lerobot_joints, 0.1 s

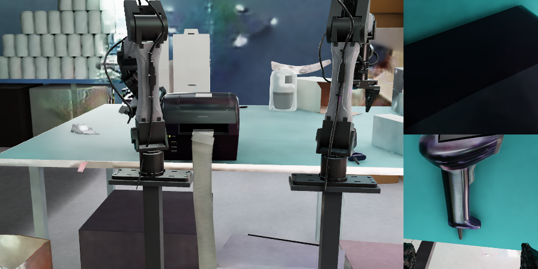R joints -20 104 94 -80 0 -27, 315 -341 151, -1 1 -100, 12 -99 -1, 72. L joints 24 87 55 -42 35 -65, 318 261 110, 44 -44 -78, 87 0 49, 94. Camera -1106 -31 369, 97 11 -21, 12 -99 -1
{"right_j1.pos": -19.9, "right_j2.pos": 104.4, "right_j3.pos": 94.1, "right_j4.pos": -80.2, "right_j5.pos": -0.2, "right_j6.pos": -27.3, "right_grip.pos": 76, "left_j1.pos": 24.1, "left_j2.pos": 86.8, "left_j3.pos": 55.4, "left_j4.pos": -42.3, "left_j5.pos": 35.4, "left_j6.pos": -64.8, "left_grip.pos": 100}

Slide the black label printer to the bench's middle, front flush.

{"right_j1.pos": -19.9, "right_j2.pos": 104.4, "right_j3.pos": 94.1, "right_j4.pos": -80.2, "right_j5.pos": -0.2, "right_j6.pos": -27.3, "right_grip.pos": 77, "left_j1.pos": 21.7, "left_j2.pos": 85.8, "left_j3.pos": 54.1, "left_j4.pos": -45.3, "left_j5.pos": 39.7, "left_j6.pos": -64.7, "left_grip.pos": 100}
